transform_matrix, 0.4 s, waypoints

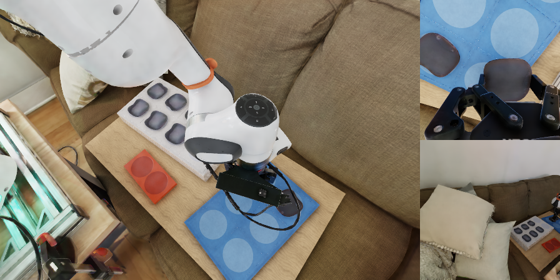R 478 -395 252, 2 0 -100, -42 91 -1, 73. Camera 278 -518 880, 30 42 -86, 70 -71 -11
matrix: -0.909 -0.416 0.023 0.478 -0.416 0.909 0.000 -0.395 -0.021 -0.010 -1.000 0.252; gripper: 0.073

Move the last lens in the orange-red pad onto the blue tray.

matrix: -0.964 -0.266 0.000 0.514 -0.266 0.964 -0.005 -0.418 0.001 -0.005 -1.000 0.232; gripper: 0.034
